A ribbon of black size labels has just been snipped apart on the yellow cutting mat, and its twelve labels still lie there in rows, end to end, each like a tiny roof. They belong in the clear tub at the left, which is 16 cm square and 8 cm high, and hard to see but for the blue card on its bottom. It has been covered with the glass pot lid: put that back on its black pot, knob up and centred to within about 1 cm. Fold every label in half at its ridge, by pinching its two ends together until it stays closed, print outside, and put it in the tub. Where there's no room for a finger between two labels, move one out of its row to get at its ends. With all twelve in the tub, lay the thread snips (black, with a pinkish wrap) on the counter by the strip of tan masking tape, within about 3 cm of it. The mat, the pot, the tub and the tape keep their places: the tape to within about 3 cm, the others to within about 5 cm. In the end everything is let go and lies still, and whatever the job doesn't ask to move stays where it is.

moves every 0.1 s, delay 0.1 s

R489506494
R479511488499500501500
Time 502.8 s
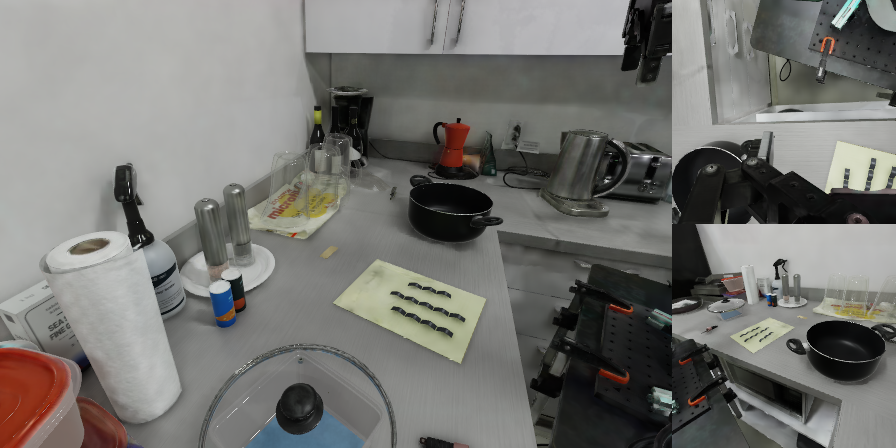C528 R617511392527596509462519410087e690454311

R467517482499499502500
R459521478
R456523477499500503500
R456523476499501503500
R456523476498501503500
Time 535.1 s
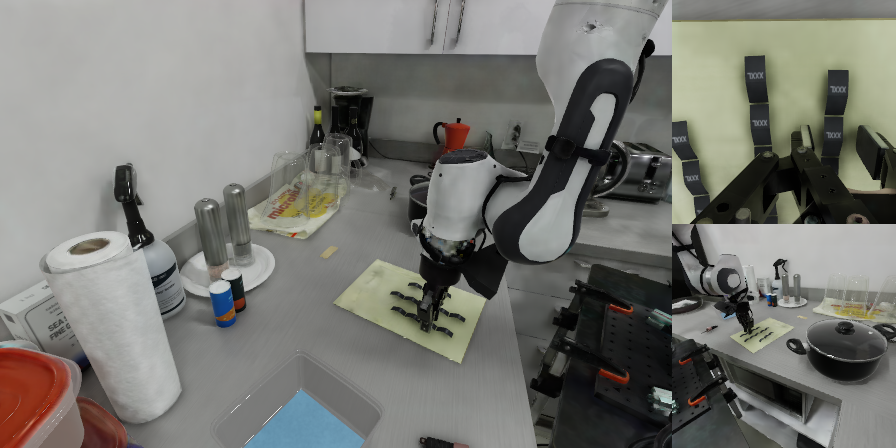C528 R550622378500600500443500418038e605461364

R500500500500501500462
R500500500500500500464
R500500500500500500474
R500500500500500500483
R500500500500500500488
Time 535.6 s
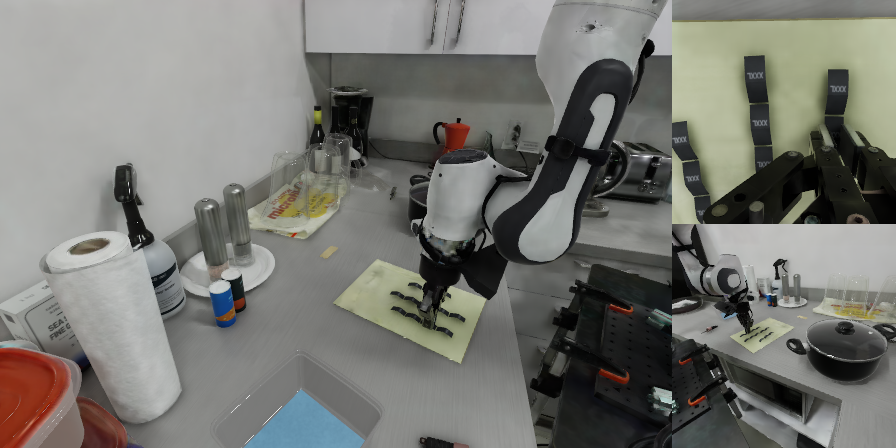C528 R550622378500600500442500418012e606461364

R500500500500500500488
R500500500500500500488
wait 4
R500489500
R500478500
R500466499
R500455497
R496459489
R494467482
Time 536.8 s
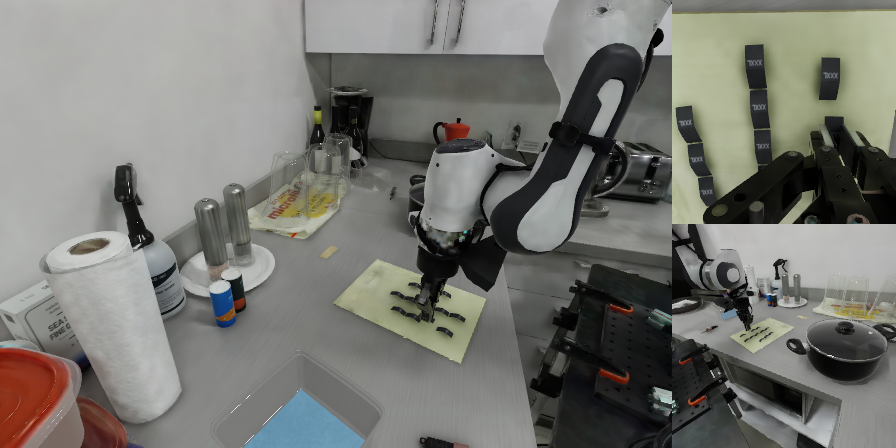C528 R547615378501600501442501418012e608458362

R496487478
R497503477
R499511480
R501515486
R500517493
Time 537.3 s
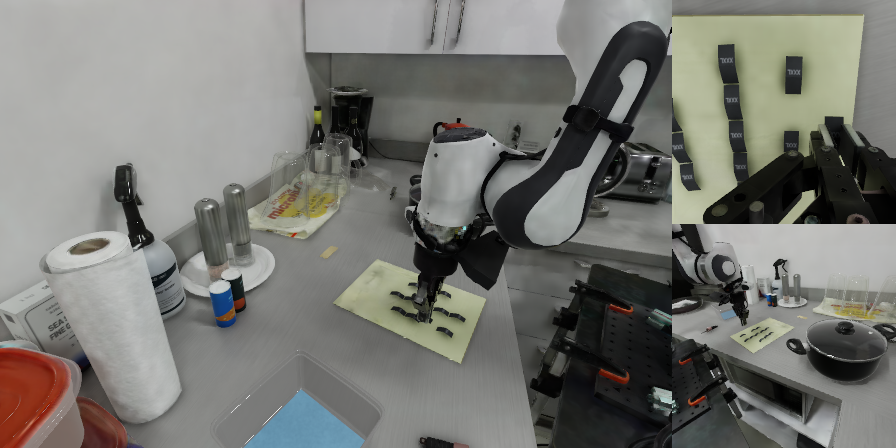C528 R546614371502600501443502418012e609457360

R499516499
R497515501
R497513501
R496512500
R496511500
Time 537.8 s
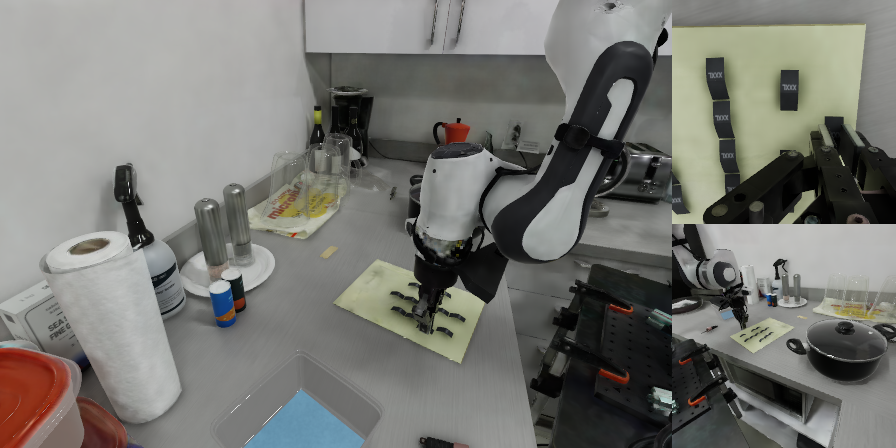C528 R546619371502600500442501418012e606459360

R496511500
R496508500
R497505500
R497502500
R497500500
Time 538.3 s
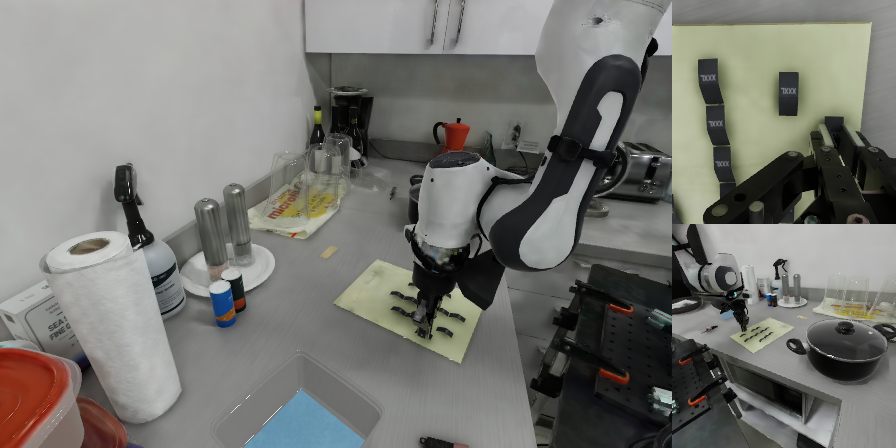C528 R546621371502600500442501418012e604461361

R497500500
R497500500
hold
hold
hold
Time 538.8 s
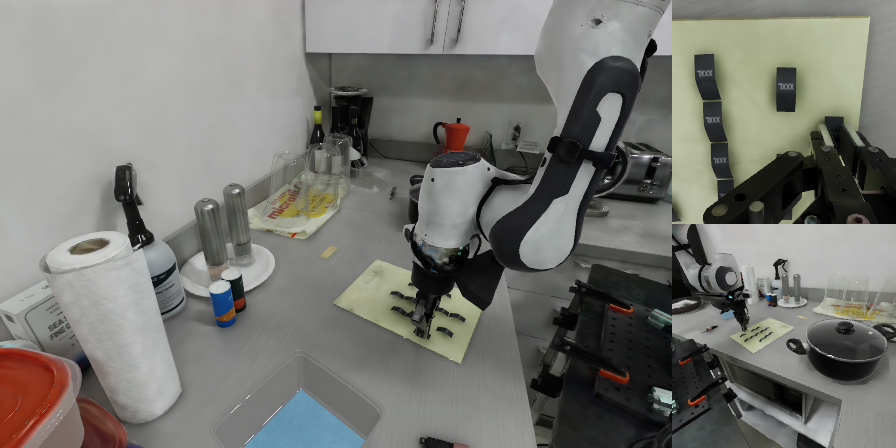C528 R545621371500600500442501418012e604461361

hold
hold
hold
hold
R501498500499500500516
R501497500499500500516
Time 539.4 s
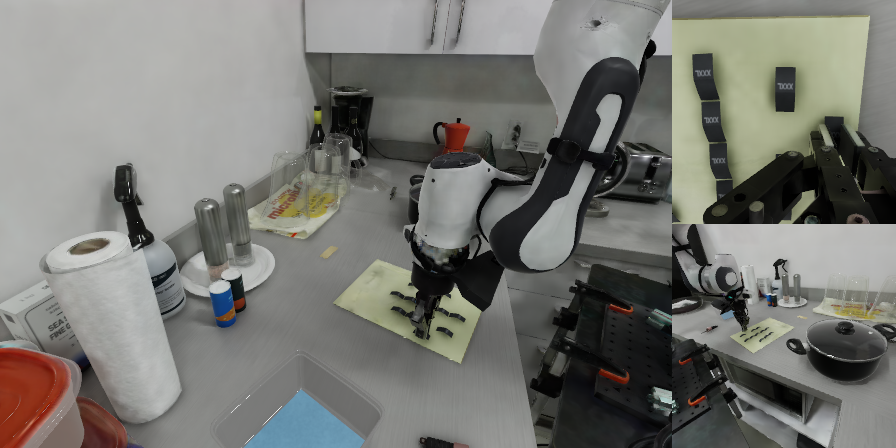C528 R545621371500600500442500418012e604461361

R501484500499500500516
R501471500499500500508
R499461504500500500510
R499454509500500499509
R494461520499499499508
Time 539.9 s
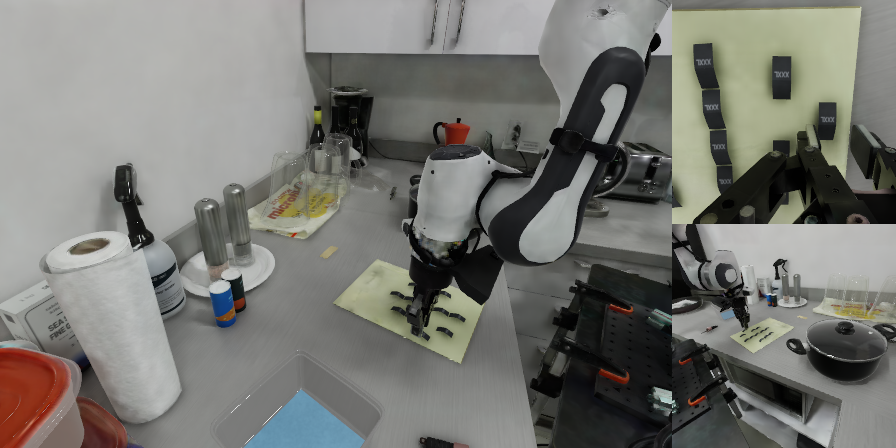C528 R542616372499600501442500419038e606459361

R491471526
R492482524
R490492523498499498500
R490496518498499498500
R488499515497499498500
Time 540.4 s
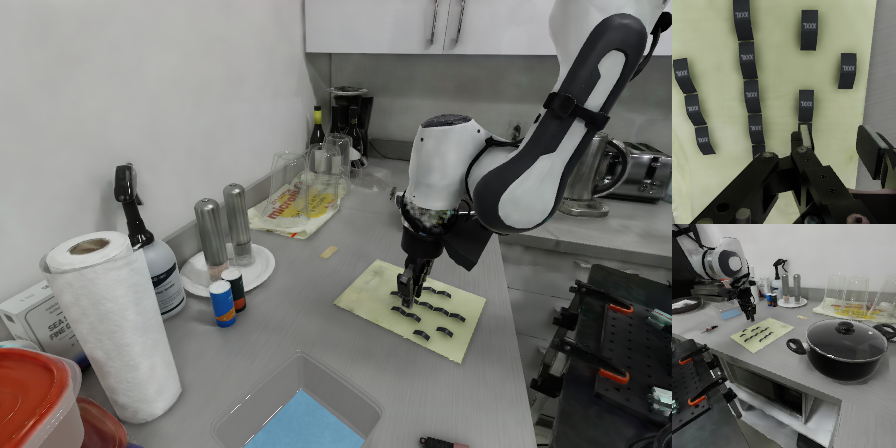C528 R539609381498600503442501419038e611456362

R489501513497498498500
R490503512497498498500
R491503510497499498500
R492502508497499498500
R493502508497499498500
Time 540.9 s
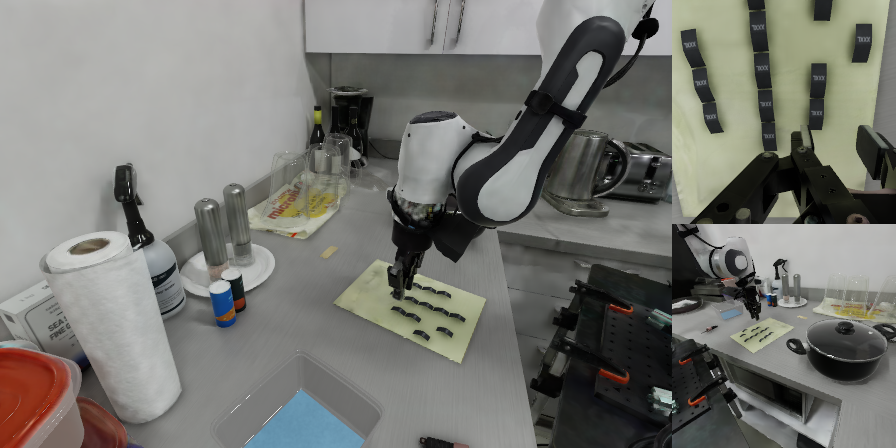C528 R536609386499600503442501419038e610458364

R493501508497499498500
R494501508497499498500
R495501506497499498500
R497500503497499498500
R498500501497499498500
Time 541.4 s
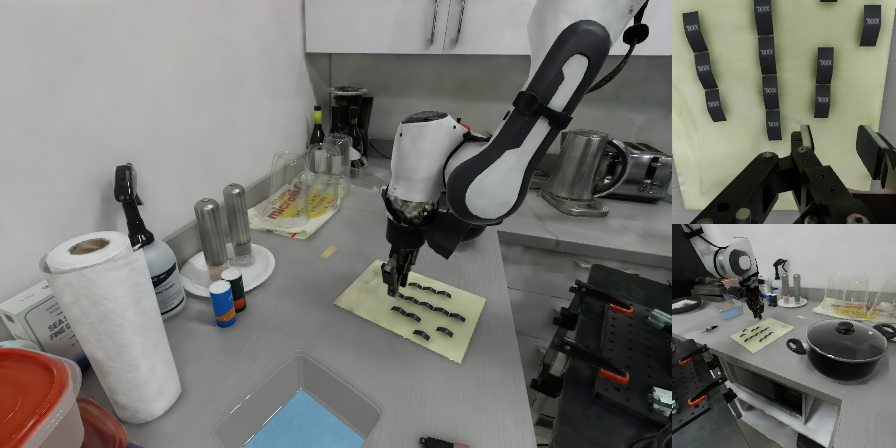C528 R534609389499600503442502419038e609459365

R499500500497498498500
R500499499497498498500
R500499499497499498500
R499499499497499499500
hold
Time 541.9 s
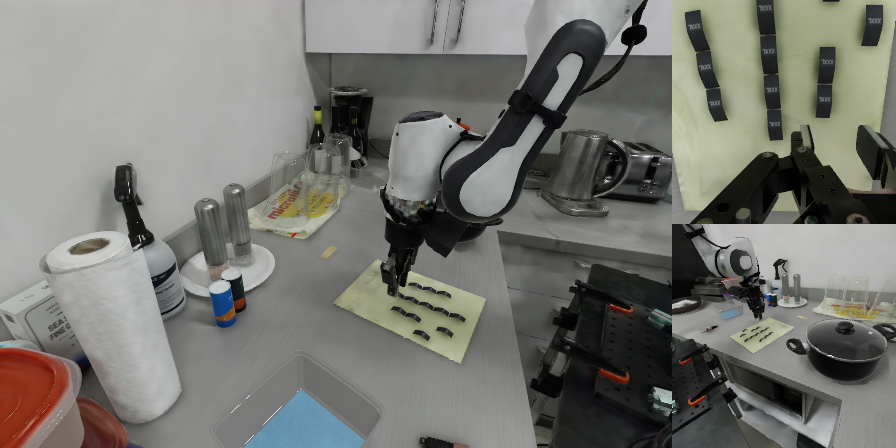C528 R534609389500600501442501418038e608459366

hold
hold
hold
hold
hold
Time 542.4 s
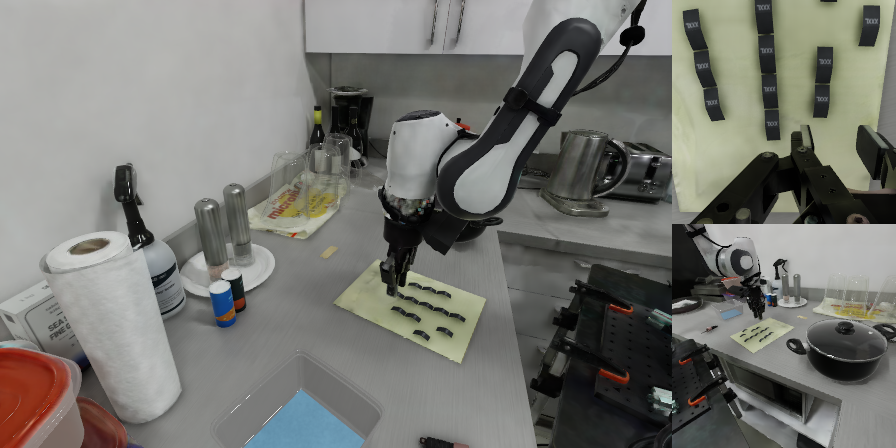C528 R534610388500600500443500418038e608460366

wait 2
R504509499
R507517497
R508521496
R506523497
R504522500
R503519501
R502515502
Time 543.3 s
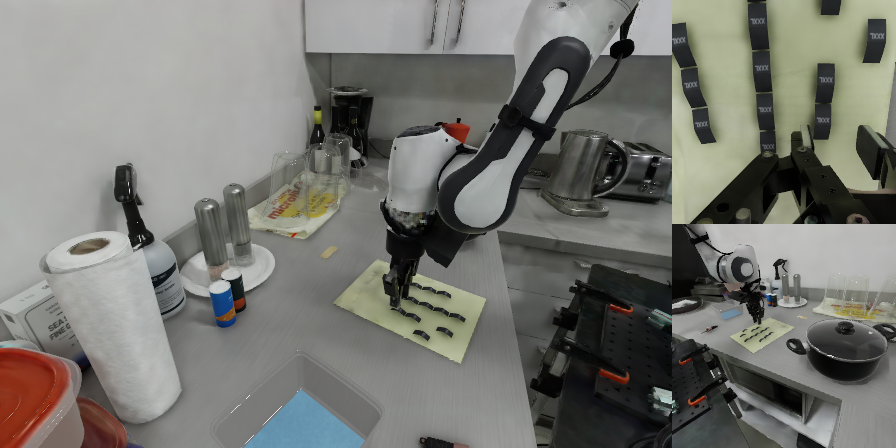C528 R536617387502600497442499418038e605463368

R500513503503500502500
R499511503503500501500
R499511503503500501500
R498508503503500501500
R497506503503499502500
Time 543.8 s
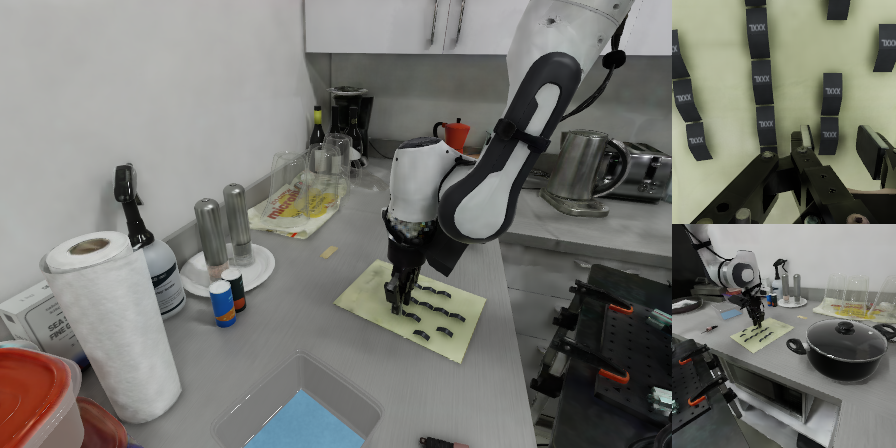C528 R537621386502600497442498419038e603465369

R497504503504499502500
R497502503504499502500
R498501503504499501500
R498501503503500501500
R499501502
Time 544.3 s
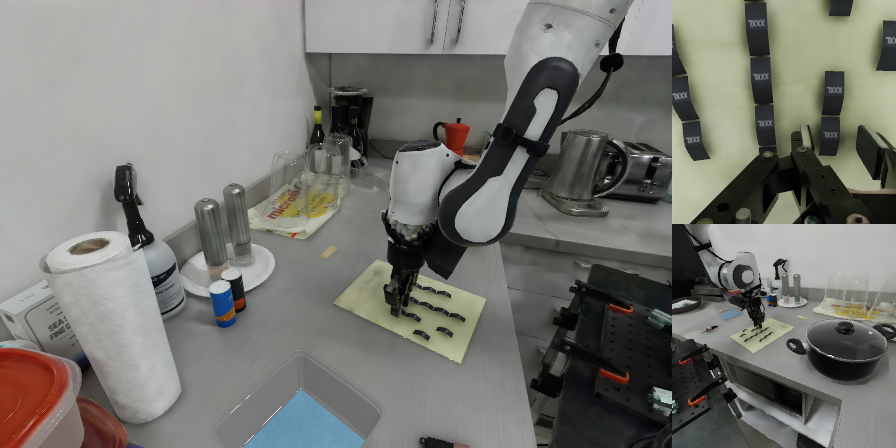C528 R536621387501600499443499418038e603466369

hold
hold
hold
hold
hold
